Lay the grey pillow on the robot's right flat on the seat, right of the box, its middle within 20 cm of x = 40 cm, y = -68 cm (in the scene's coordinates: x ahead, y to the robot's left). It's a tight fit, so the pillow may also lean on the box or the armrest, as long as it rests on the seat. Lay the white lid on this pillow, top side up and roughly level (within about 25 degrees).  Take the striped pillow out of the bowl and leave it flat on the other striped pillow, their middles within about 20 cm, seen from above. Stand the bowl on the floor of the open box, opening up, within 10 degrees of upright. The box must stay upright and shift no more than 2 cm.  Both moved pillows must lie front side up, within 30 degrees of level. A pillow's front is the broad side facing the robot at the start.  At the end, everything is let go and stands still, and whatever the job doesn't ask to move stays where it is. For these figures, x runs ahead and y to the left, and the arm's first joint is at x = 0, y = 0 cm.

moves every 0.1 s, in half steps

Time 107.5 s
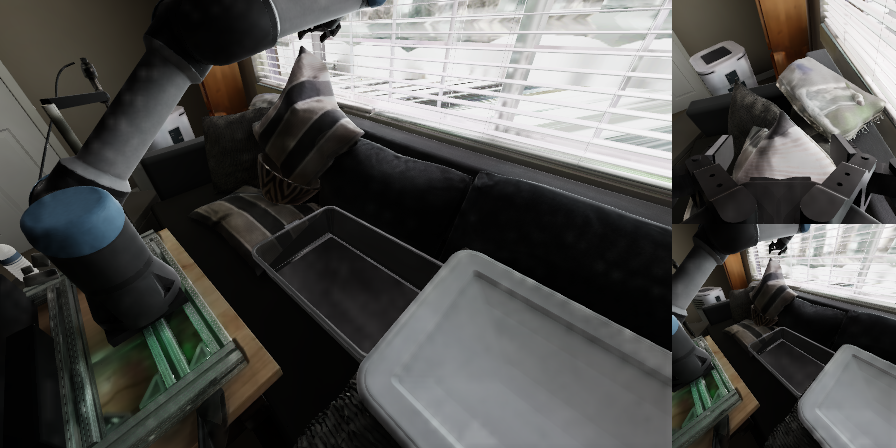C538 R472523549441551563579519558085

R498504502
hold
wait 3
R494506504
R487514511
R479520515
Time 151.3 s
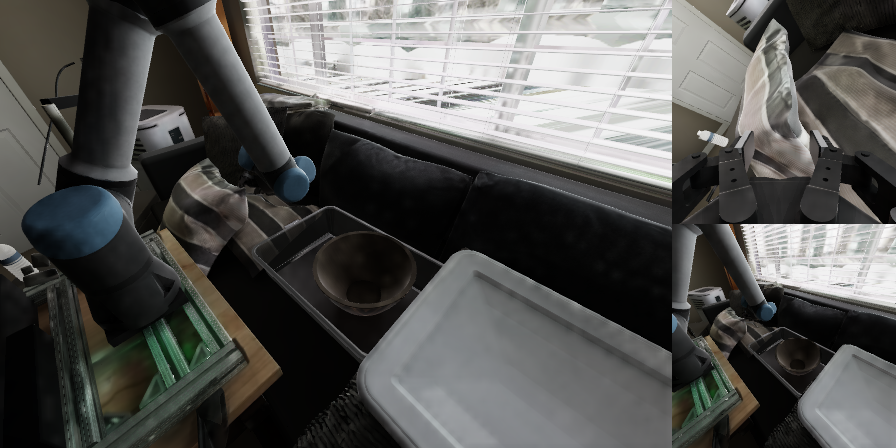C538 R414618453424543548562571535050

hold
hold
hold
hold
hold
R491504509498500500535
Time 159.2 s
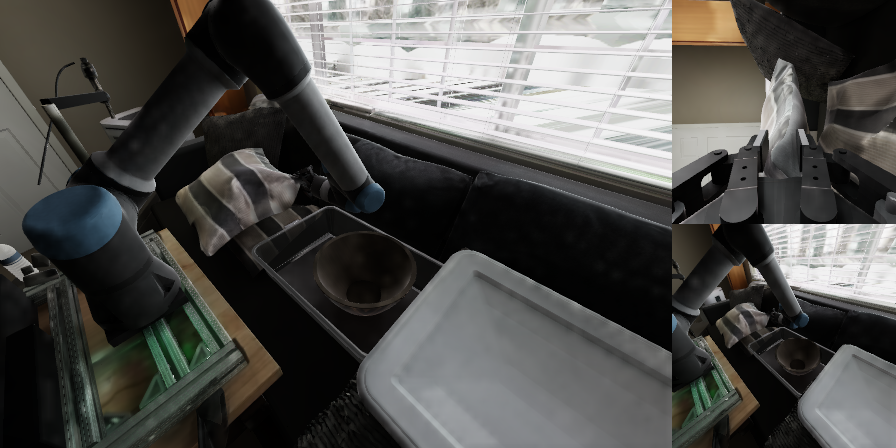C538 R454623474429508570506600495025

R496508498
R496506498
R496504498
hold
hold
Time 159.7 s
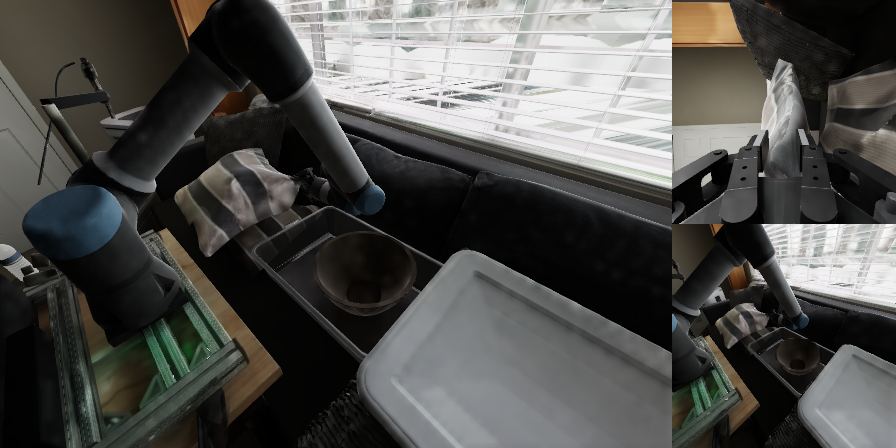C538 R453624474429507570504600495025

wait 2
R505502510494500506490
R509508519487504513490
R514512529483504519490
R514522529481506523490
R514530527481506523490
R511538523483506521490
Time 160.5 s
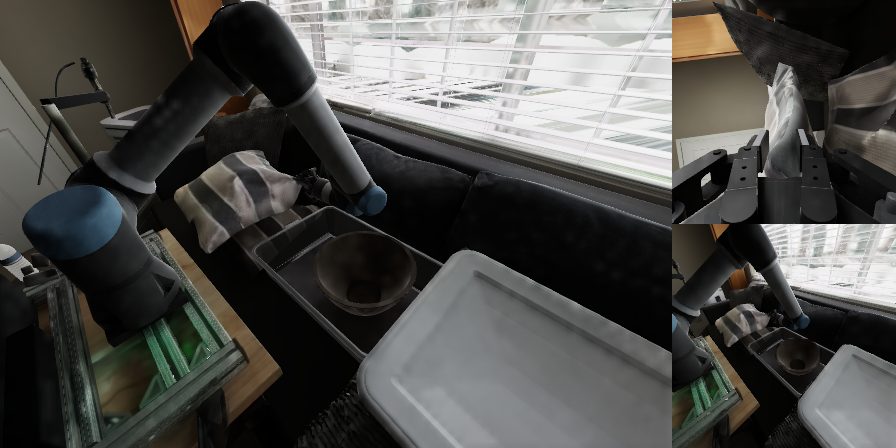C538 R455626477430506571495599487025

R511542519483506521490
R509536515487506517490
R505538512491504513490
R502540508495502508490
R502538506
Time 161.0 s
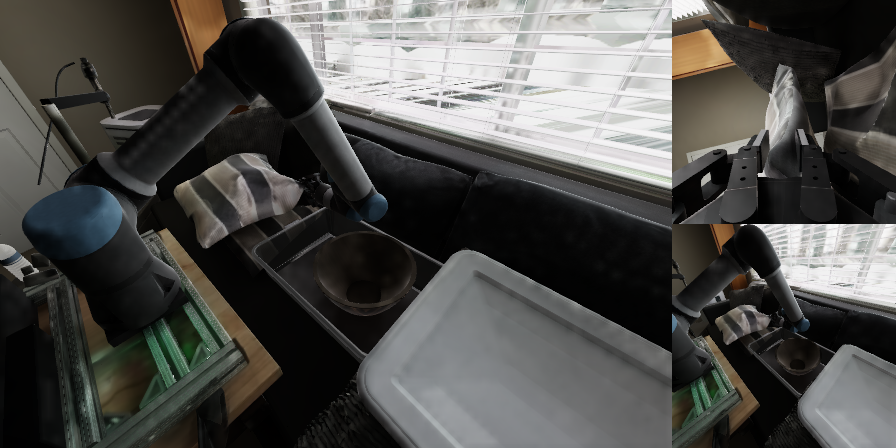C538 R456632479431505572487597481025

R500536504
R500534504
R500524504500500500540
R498516502500500498540
R498510502500500498540
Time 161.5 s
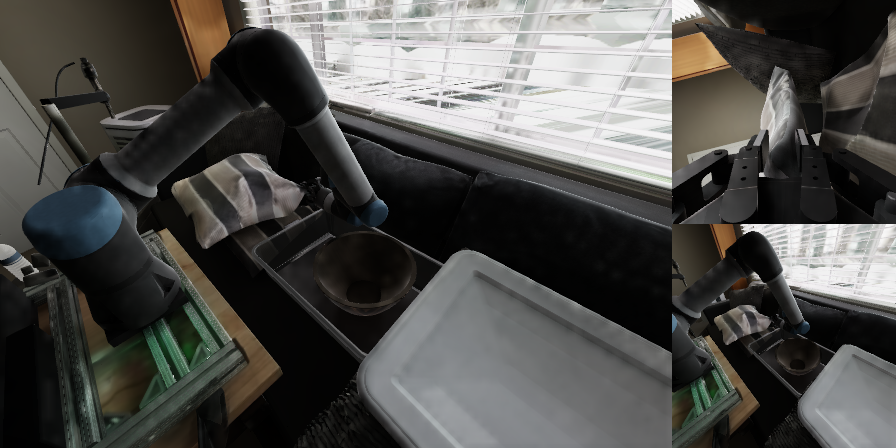C538 R456636479431504572486597481027

R498506502500500498540
R498504502500500500540
R498502502500500500539
R498502502500500500524
R498502502500500500520
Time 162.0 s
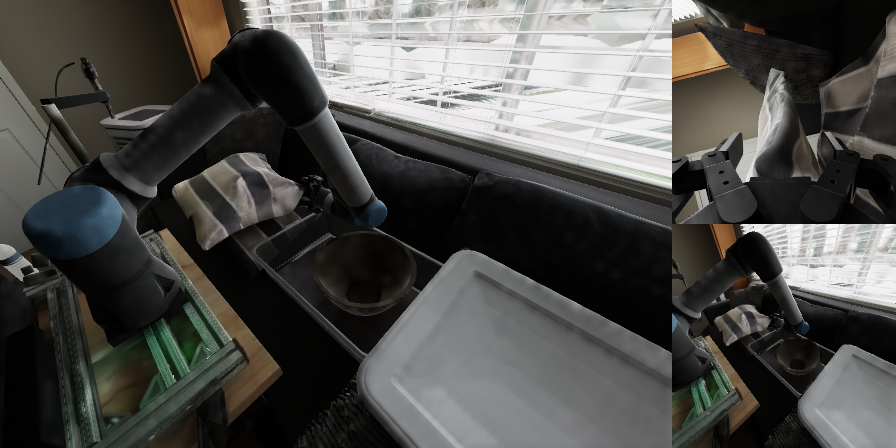C538 R456637479431505572487597481069

R500500500500500500516
hold
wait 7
R509500491
R517500483
R524498474
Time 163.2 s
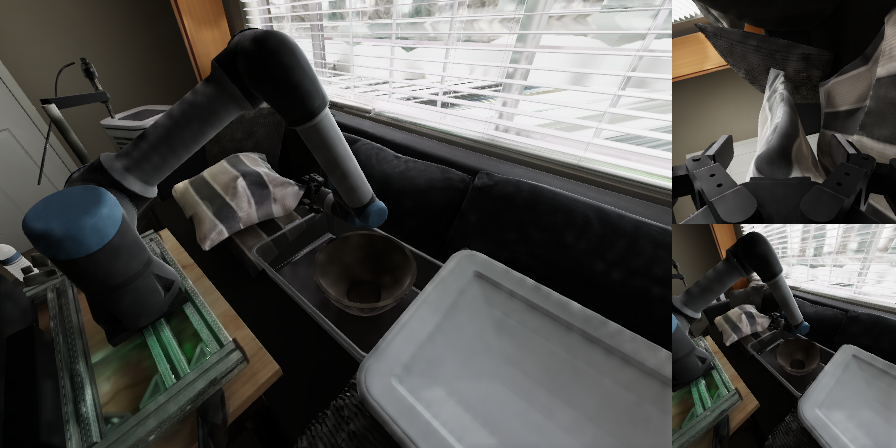C538 R456637479431505572487597481085

R530498470
R532498466
R532498466
R532496466
R534494466
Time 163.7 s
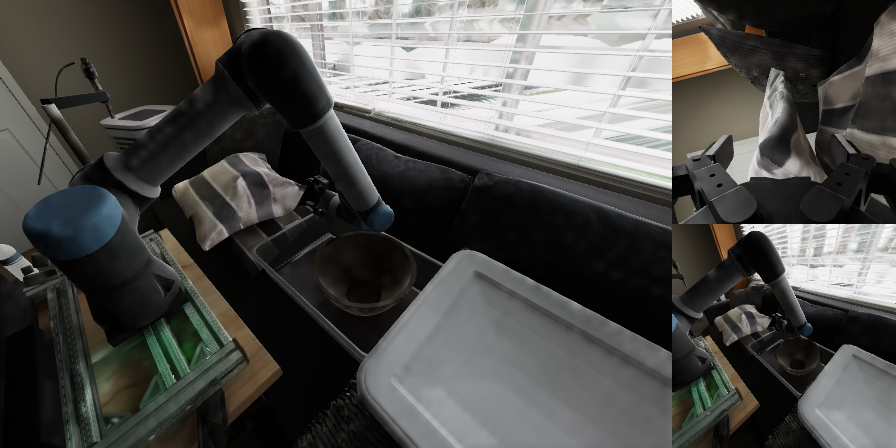C538 R461637474431505572487597481085

R534492466
R532490468
R532488470
R530486472
R527486476
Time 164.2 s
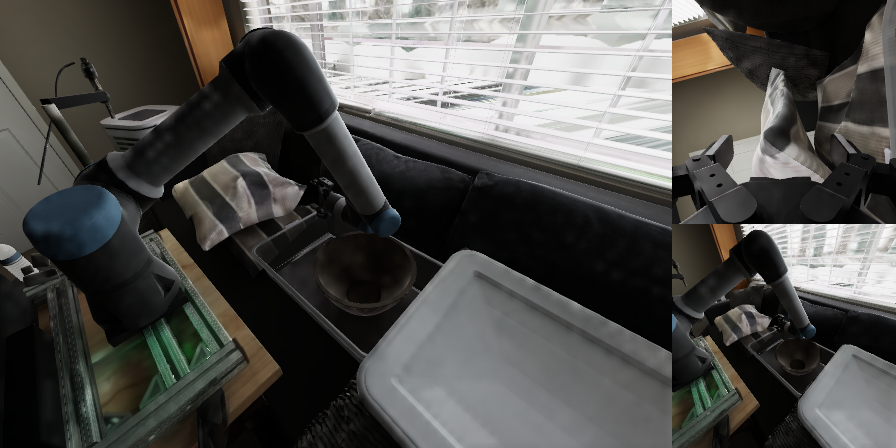C538 R465636469431505572486597481085

R525478480
R523470483
R521462483
R521456483
R521452483
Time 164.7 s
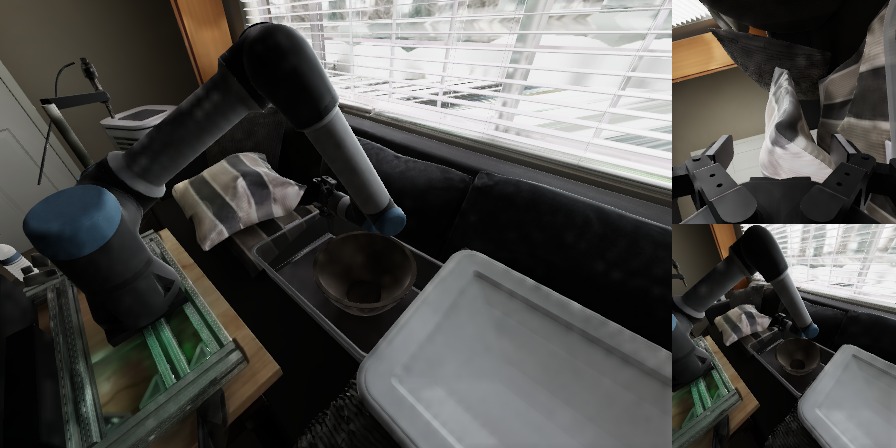C538 R468632466431505572486597481085

R519454483
R515464487
R511474491
R508482496
R504488498
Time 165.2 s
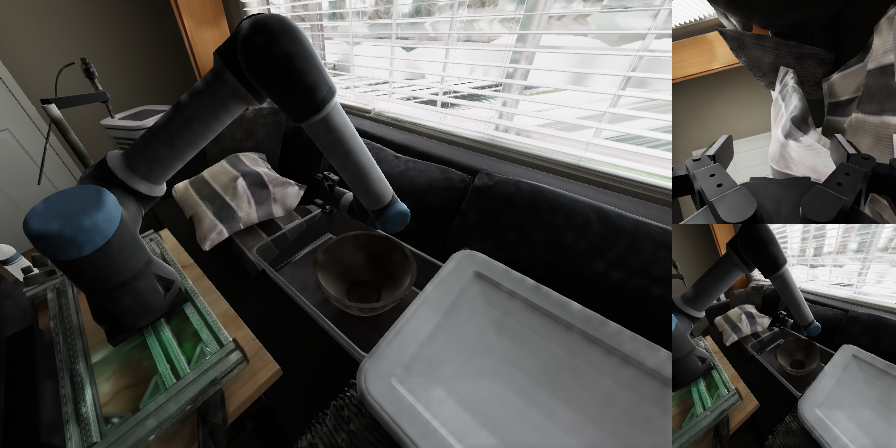C538 R470628464431505572486597481085

R502492500
R500496500
hold
hold
hold
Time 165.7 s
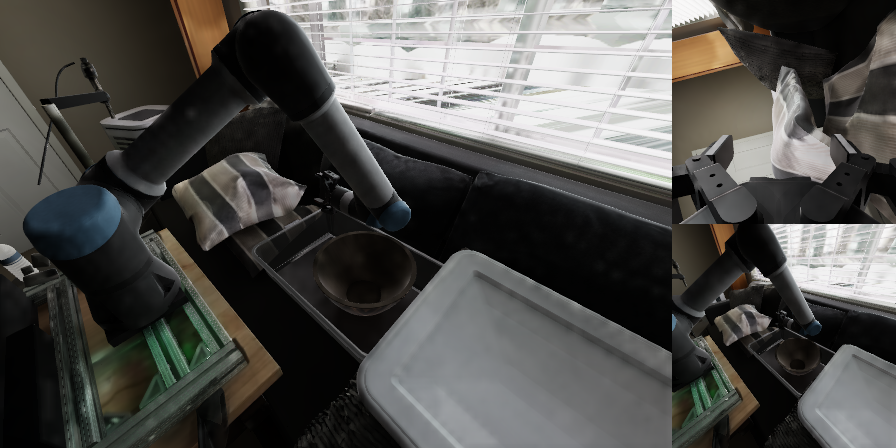C538 R470627464431505572487597481085

hold
hold
hold
hold
hold
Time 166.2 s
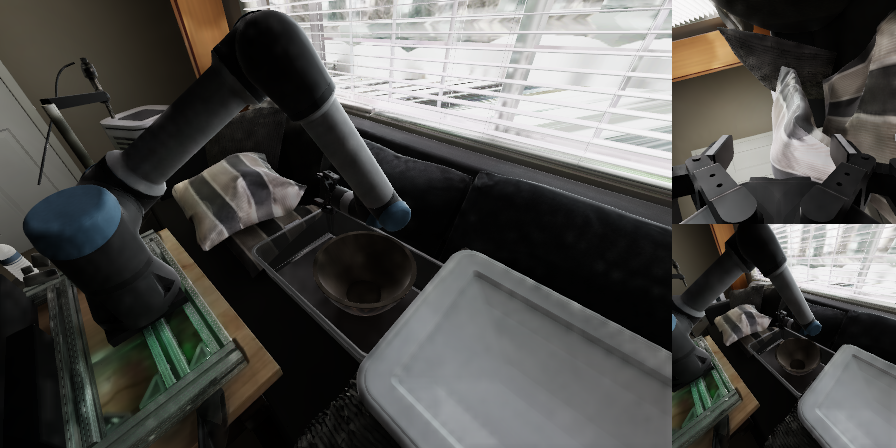C538 R470627464431505572487597481085

hold
hold
hold
hold
hold
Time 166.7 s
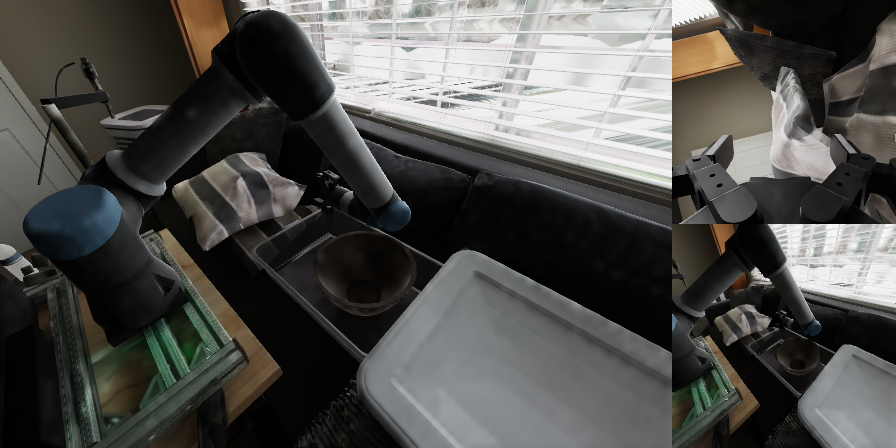C538 R470627464431505572487597481085

done
